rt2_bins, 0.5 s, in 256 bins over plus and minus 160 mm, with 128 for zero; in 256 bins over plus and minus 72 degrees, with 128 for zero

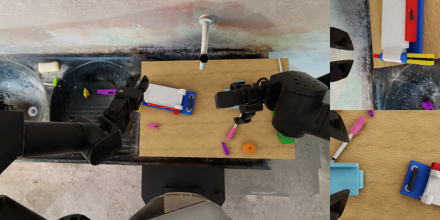R 391 -194 106, 1 16 -99, 99 12 2, 91. L 497 153 150, 72 -15 -68, 20 98 -1, 18. Camera 281 -5 890, 12 9 -99, 1 -100 -9

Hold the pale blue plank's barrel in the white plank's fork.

0 129 88 141 114 129 126 0 128 128 128 128 128 128 206
